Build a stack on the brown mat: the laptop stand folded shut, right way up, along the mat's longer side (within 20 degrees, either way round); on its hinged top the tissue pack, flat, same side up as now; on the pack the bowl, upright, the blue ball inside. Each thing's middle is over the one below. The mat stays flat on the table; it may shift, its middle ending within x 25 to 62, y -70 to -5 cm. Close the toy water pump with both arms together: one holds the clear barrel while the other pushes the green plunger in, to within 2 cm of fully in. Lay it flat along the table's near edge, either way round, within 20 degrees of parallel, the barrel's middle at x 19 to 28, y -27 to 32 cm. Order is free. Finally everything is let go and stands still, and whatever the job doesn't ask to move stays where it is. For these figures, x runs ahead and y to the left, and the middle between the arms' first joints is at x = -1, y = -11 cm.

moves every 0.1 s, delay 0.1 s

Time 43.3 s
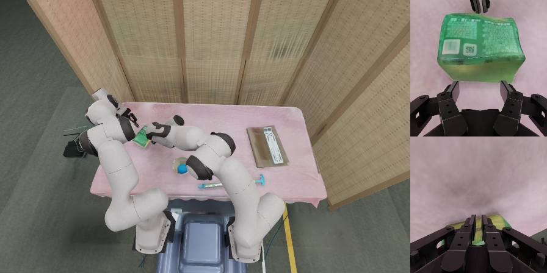C559 R425804422443582506449471419010e514689341 L392801442545585474451499413060e408689364

R492510504 L507509496
R495504504 L504503499
R496500503 L503500499
R496500503 L504500498
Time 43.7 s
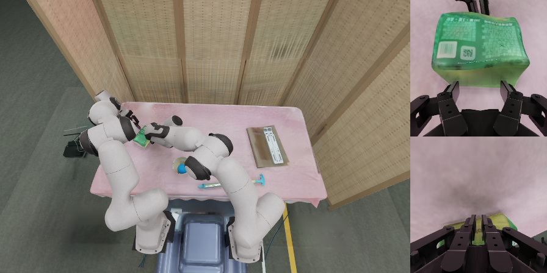C559 R423806424442582506449471419010e513693342 L395804441545585474451499413060e409688364

R495501503 L505500497
R495501503 L505500498
R496500503 L505500498
R495500503 L506500498
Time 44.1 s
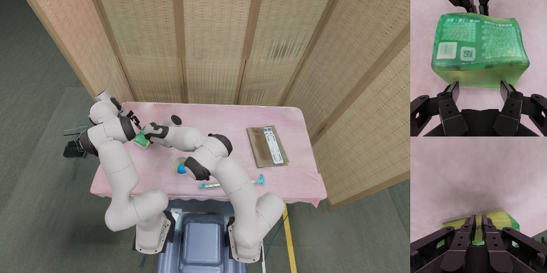C559 R421807424443582506449471419010e512694342 L396804440545585474451499413060e410687363

R494500503 L506500498
R494500504 L506500497
R495500503 L506500497
R496500503 L507500497
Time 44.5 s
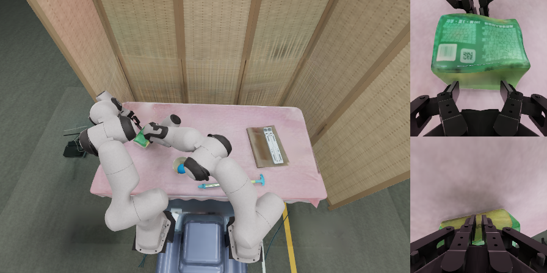C559 R420807425443582506450470419010e512694342 L396804440544586475451500413060e410686363

R496500503 L507500497
R496500503 L507500497
R496499503 L507500497
R496499503 L507500497
R496500503 L507500497
R496500503 L507500497
R496499503 L507500497
R496499503 L507500497
R496500503 L507500497
R496499503 L507500497
R496499503 L507500497
R497500502 L506500497
R497499502 L505500498
R497497502 L505497498
R497494502 L505495498
R497485502 L505486497
R497475501 L505478497
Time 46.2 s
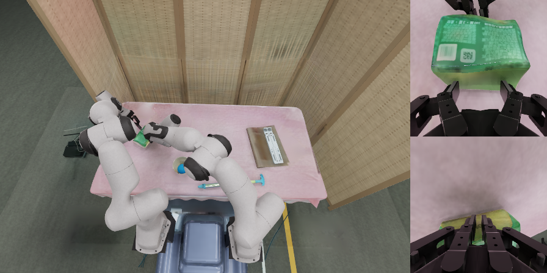C559 R420806425443582506449470419010e512694342 L396803440544586475451500413060e410685363

R497471500 L505474496
R498472500 L505475496
R497485501 L505488497
R497494501 L505498497
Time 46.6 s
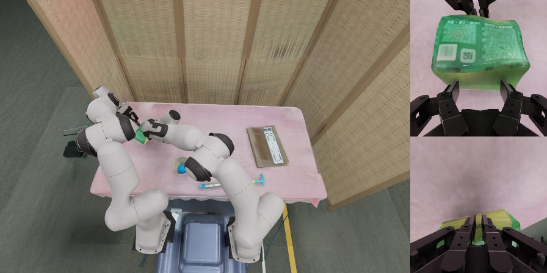C559 R421796425443582506449471419010e513688339 L396793440545586475451500413060e411681360

R497500501 L504503497
R496499501 L504502498
R496497502 L504500498
R496497502 L504500498
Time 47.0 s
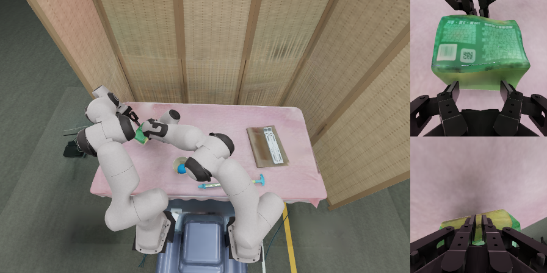C559 R421796425443582506449470419010e514687339 L397793440545586475451500413060e412680360

R496497502 L504500498
R496497502 L504500498
R496497502 L504500498
R497498502 L504500498
R497498502 L504500498
R497498502 L504500498
R497498502 L504500498
R512498501501499500500 L519500497499499499500
R527498501 L533500496499498499500
R535496501501498500500 L542500495500498499500
R532495500 L539500495500498500500
R529496499501498501500 L536501494499497499500
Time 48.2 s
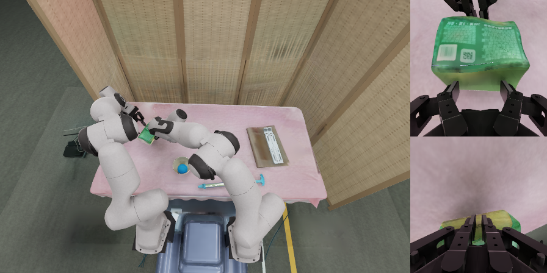C559 R431796425444583505451472418010e517683339 L407793439545586476453500412060e415677359

R529497499502498501500 L537502495
R531496500 L538501496500498499500
R530496499502498501500 L538500496
R530496499502498501500 L537500495500497500500
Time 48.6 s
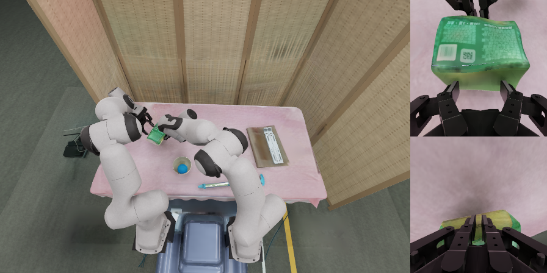C559 R447796425445583505453474416010e525677339 L422793438546586477456500410060e420672356

R530497499501498501500 L537500495
R530497499501498501500 L538500496499498499500
R529496499501498501500 L537500496499498499500
R529496499502498501500 L537501496500498499500
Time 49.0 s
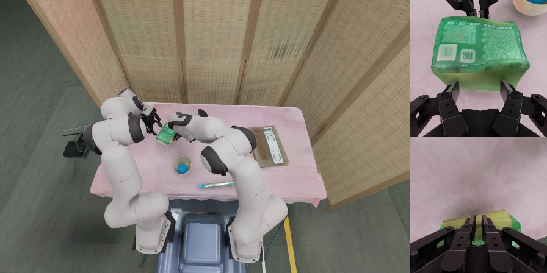C559 R462796424445583505455476414010e531672339 L436793436547586478459500409060e425669354

R530497498502498500500 L537501495500498500500
R530497498501498500500 L538500496500498499500
R529496499501498501500 L538500497500498499500
R529496499501497501500 L537500496499497499500
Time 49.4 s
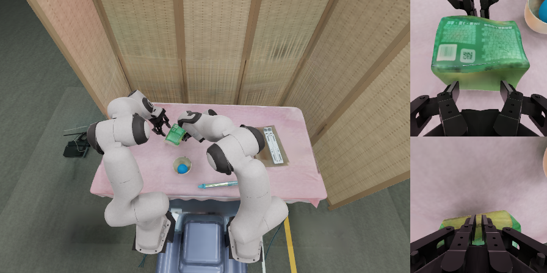C559 R476796423446584505457478412010e536668337 L451793435548586480461500408060e430666353

R529497499 L537500496
R529497499501498501500 L538499497500498500500
R530497499502497501500 L538499497
R529497498501497501500 L537500496500497499500
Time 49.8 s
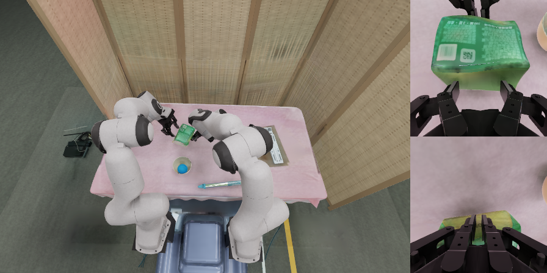C559 R491796423446584505460480411010e542665337 L465793434548586481464500407060e434665352

R529497498501498500500 L537500496
R529497499501498500500 L537500497500498500500
R529498498502498500500 L537499497500498500500
R530497498501497501500 L538499497500497500500
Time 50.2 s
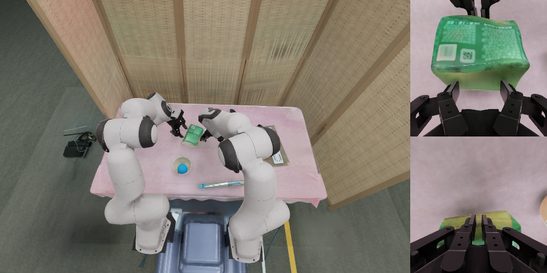C559 R505796423447585505462482409010e547663336 L479793432549586483467500406060e438664351

R529497498501497501500 L537500497
R528497499 L537500497500498499500
R529498498501498501500 L538500497
R529498498501497501500 L537501497500498499500
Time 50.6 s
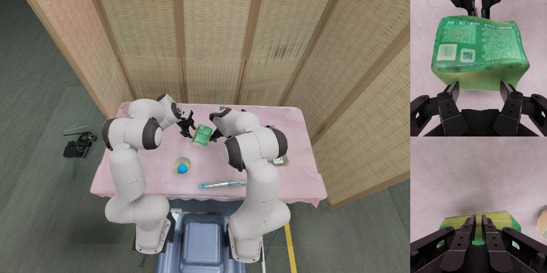C559 R520796422447585505465484408010e552661335 L493793431549586484470500405060e443664351

R529498499501497500500 L537500498500497500500
R529497499501497500500 L538500499
R529497498501498501500 L538500498500498500500
R529498498502498501500 L537501499
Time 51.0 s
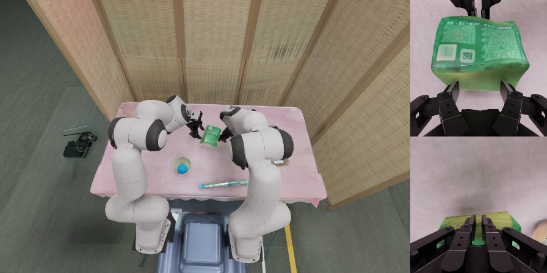C559 R534796422448585505468485406010e556661335 L507793429550586486473500404060e447665351

R529498498502497501500 L538501499500498499500
R528498499 L538500499500497499500
R528498499500498501500 L537500499
R529498499501497501500 L538499499500498499500
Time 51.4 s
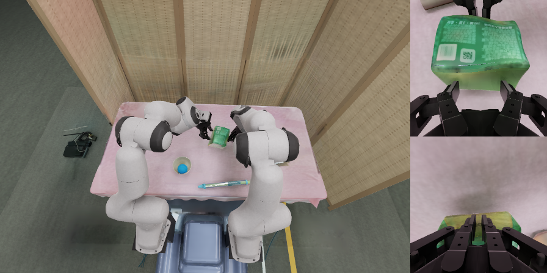C559 R549795421448585505470488405010e560660335 L522793428550586487476500403060e452667352

R529499499501497501500 L538500499499497499500
R528499499501497501500 L537500500
R529500499501497501500 L538500500501498500500
R529500499 L538499500501498500500
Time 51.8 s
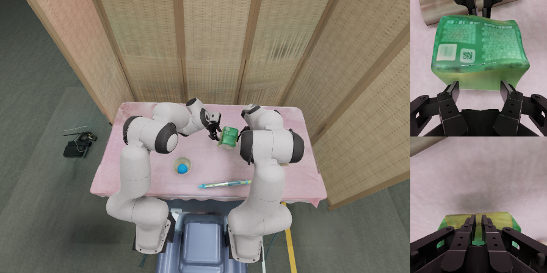C559 R563795420448585505474490404010e565661336 L536793427551585488479499402060e458669353

R528500499501497501500 L537500500500497500500
R528499499501497501500 L537500500
R528499500501497501500 L537500501500498500500
R528500499501497501500 L537500500501497500500
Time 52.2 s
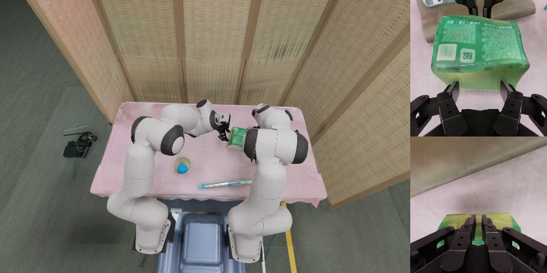C559 R578795420449586505476492403010e569662337 L550793425551585490481499402060e464673354

R528500499 L538499500
R528500499501497501500 L538499500500498500500
R528499500501497501500 L537499501500498499500
R528500500501497502500 L537500501500498499500
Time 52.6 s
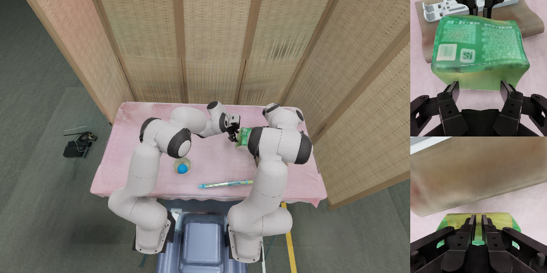C559 R591795419449586506479494402010e573664339 L563793424551586491484500401060e470676354

R528500499501497502500 L537500500500497500500
R528500499 L538499501
R528499499501497501500 L538499501501498500500
R528499500501497501500 L537500501501497499500
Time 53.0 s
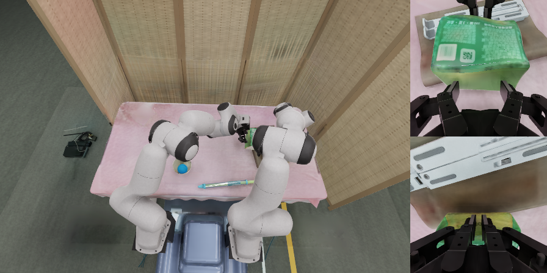C559 R607795419449586506482496402010e579668342 L579793423551586493487499401060e479682354

R527500500500497502500 L537500501500497500500
R528500499501497502500 L538499501500497500500
R528500499501497502500 L538498501
R525500499 L535499501501498499500
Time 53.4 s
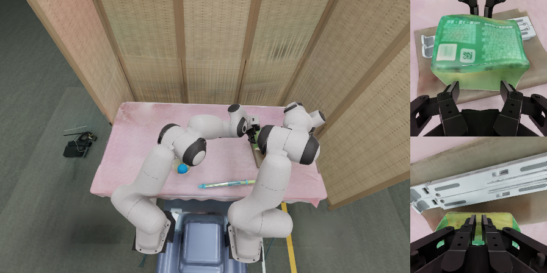C559 R622795418449586506485498401010e585672344 L594793421551586494491499400060e486688353

R513500499 L522500502
R508501500500498502500 L518500503
R508500500 L517499503500498500500
R511500499501498501500 L521499502
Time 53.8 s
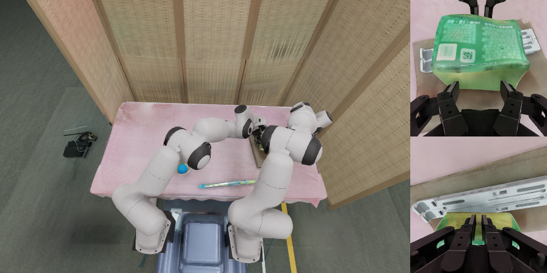C559 R630795418449586505487498401010e589675346 L602794421552586495492499400060e491694352

R508501498 L518499501
R503501499 L513499502
R501501500 L510498503
R502500499 L511498502
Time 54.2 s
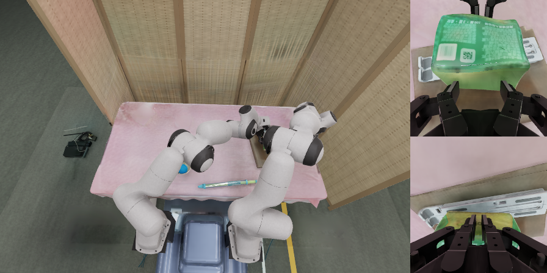C559 R635795418450586506488500401010e591677346 L607794420551586495493499400060e494698351

R502500498 L511499501501498499500
R501500499500498502500 L511499501
R500500499 L510499502
R498500499 L508498503
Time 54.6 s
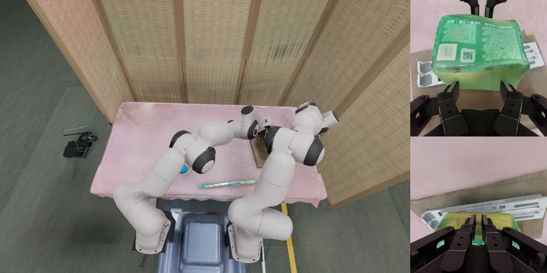C559 R638796418450586505489500401010e593679347 L610794420552586496494499400060e495700350

R495500499 L505498503
R493500499 L503499502
R493500499 L503499502
R493500499 L503498502
R494500498 L503498502
R494500498 L503498502
R494500498 L503498502
R494500499 L503498502
R494500499 L503498502
R494500499 L503498501
R494500499 L504498501
R494500499 L504498501
R496505499 L505503501
R497510499 L507508501
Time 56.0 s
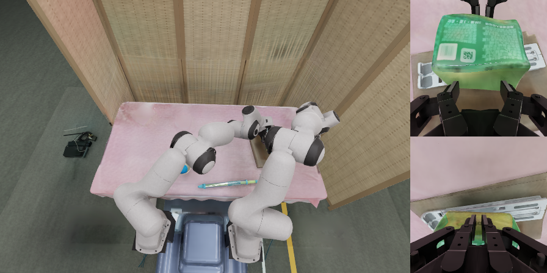C559 R639796418449586505489500401010e593680347 L611794420551586496494499400060e496701350

R497512499 L507510502
R496510500 L506508502
R495505500 L504503502
R494504500 L504501502
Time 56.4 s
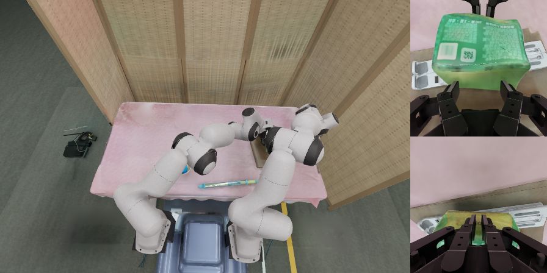C559 R640800417449586505490499401010e594682348 L612798420551586496494499400060e497704351

R498503500 L501501502
R501502500 L497500502
R504501500 L494500502
R506501500 L491500501
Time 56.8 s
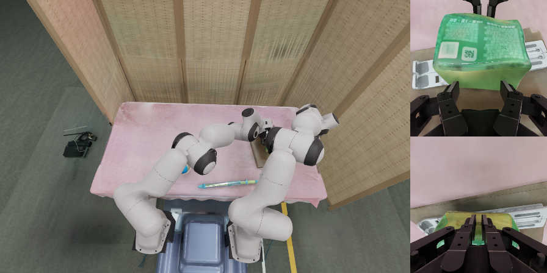C559 R640800417448585505490499401010e595683348 L611799420552585497495500400060e496703351

R517494499 L480494501
R525487498 L469488501
R524487497 L471487501
R512489499 L477482500
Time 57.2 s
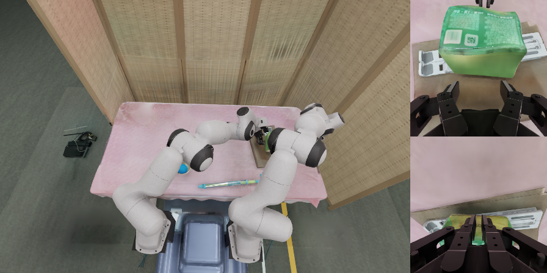C559 R647797417448585505490500401010e598684348 L603795421552585497495500400060e492696351

R503491501 L481478499
R502490500 L482479499
R506482498 L476475500
R508478497 L474473500
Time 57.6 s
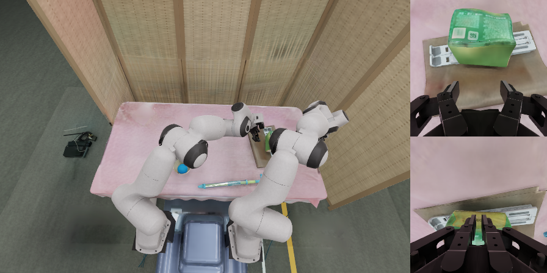C559 R649792417448585505490499401010e599683347 L595786422552585497495500400060e486685350

R507475499 L470466500
R507475499 L470464500
R507477498 L471467499
R507476498 L472469499
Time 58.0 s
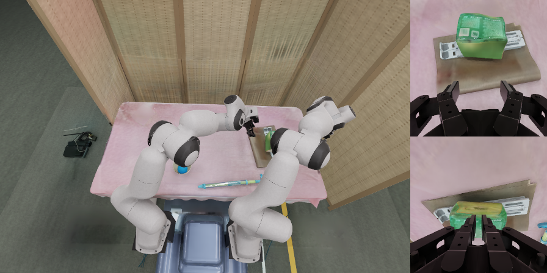C559 R651782417448585505490500401010e599680344 L584772422552585497495500400060e478674346

R504486498 L482482499
R502497499 L494496499
R501504499 L502506499
R502503500 L501503501
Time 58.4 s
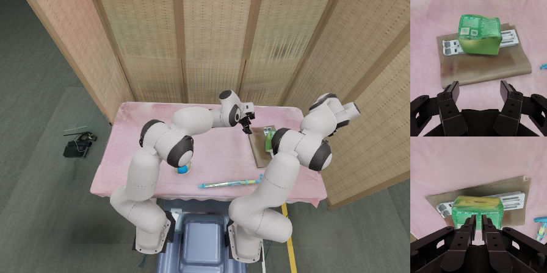C559 R652776416448585505490499401010e599678343 L578765422552585497495500400060e473668343

R502500501 L499498502
L498499501
hold
hold
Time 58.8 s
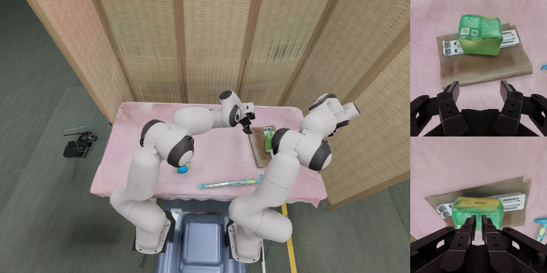C559 R652777416448585505490499401010e599679343 L579766422552585497495500400060e473668344

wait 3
L483500509501499502500e495497500
L438499531502497508500e480489500
L374498552503494516500e461479497
L320495554502492522500e447472490
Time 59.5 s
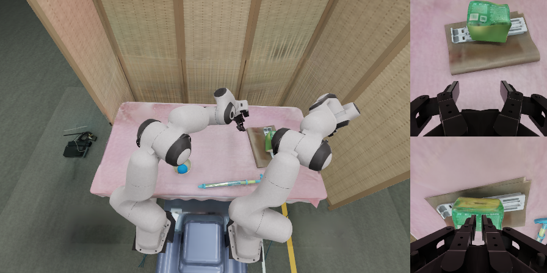C559 R653777416448585505490499401010e599679343 L561766432546589501498502400060e469666343

L387496526501495514500e467482490
L384497509499494514500e470483485
L352500498497490519500e468482479
L364497499497491515500e469484481
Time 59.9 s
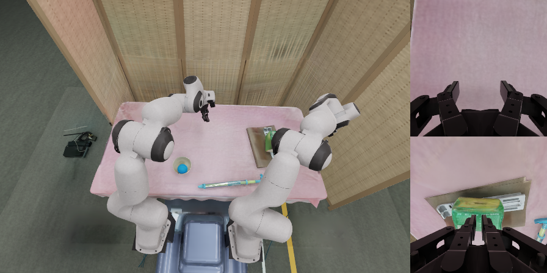C559 R653777416448585505490499401010e599679343 L515765444527596505505504400060e455659340

L385489484496493512500e474486477
L420498474495493513500e486491481
L406500474495493512500e484491482
L453495489499497503500e491495489
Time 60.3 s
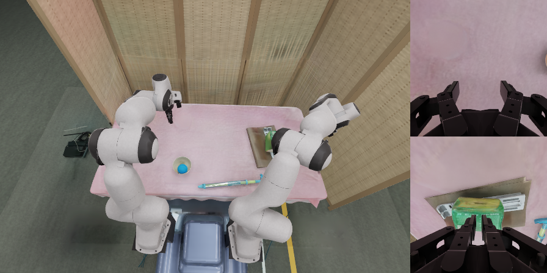C559 R653777416448585505490499401010e599679343 L450763439502600500521500402060e442652331

L509499500
L514503503
L494501502
L494499502
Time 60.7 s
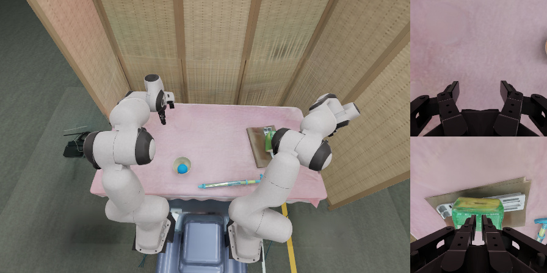C559 R653777416448585505490499401010e599679343 L446763438500600500522500402060e440651329

hold
hold
L497500500
hold
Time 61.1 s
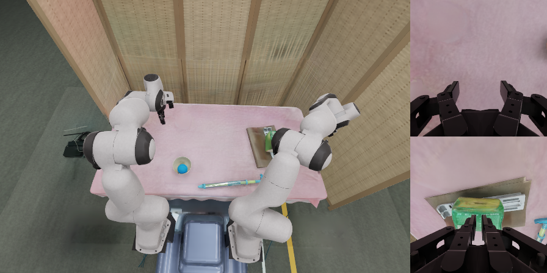C559 R653777416448585505490499401010e599679343 L446762438500600500522500402060e440651329

hold
hold
R493501503501498500500e497498500
R472503513503491499500e487494502
R442507525505481497500e473488505
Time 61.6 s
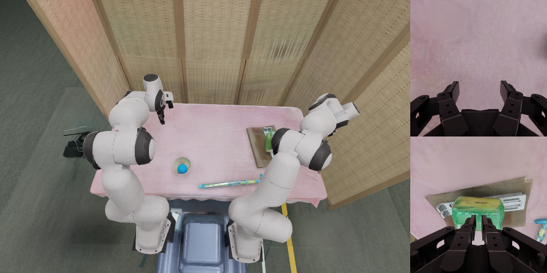C559 R650777417448585505493501400010e597678343 L445762438500600500522500402060e440651329

R411510532507472494500e459483505
R388512530510464493500e450478501
R370512520512458494500e446475494
R357511506513453495500e445475487
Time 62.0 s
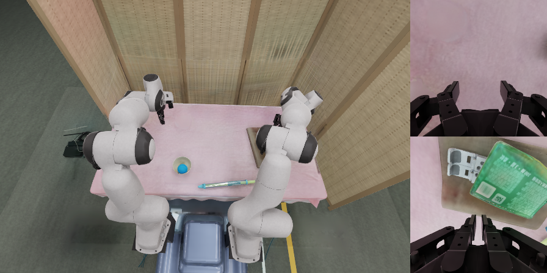C559 R610781431455589492541513410010e581672345 L445762438500600500522500402060e440651329

R349511490514448495500e445475479
R349510471516445496500e448475472
R357508454516445497500e454477465
R372506440515447498500e463479462
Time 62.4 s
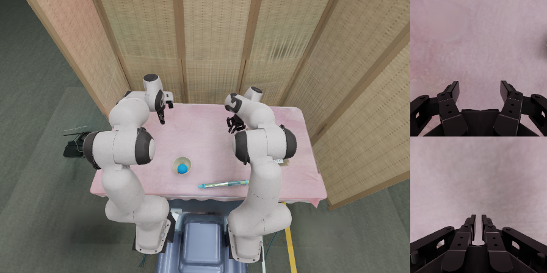C559 R543785426472594482594523474010e558662337 L445762438500600500522500402060e440651329

R390504432514449499500e472482462
R410503432513454500500e480485464
R434502439511462501500e487488469
R457501453508473501500e493492477
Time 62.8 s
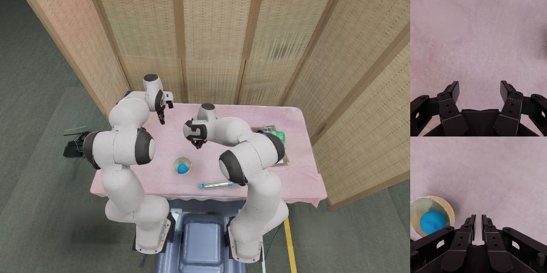C559 R496787399485598486585520549010e545655322 L446762438500600500522500402060e440651329

R479500473504485500500e498495487
R496500492502495500500e500498496
R503500502
R503501501
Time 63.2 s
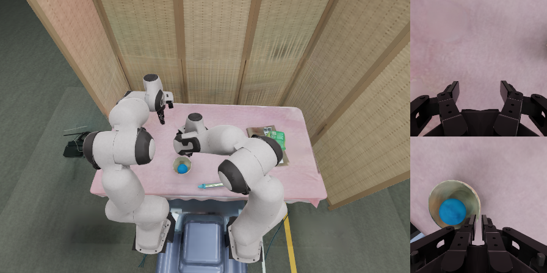C559 R487787389487599489573517566010e543653317 L446762438500600500522500402060e440651329

hold
hold
hold
hold
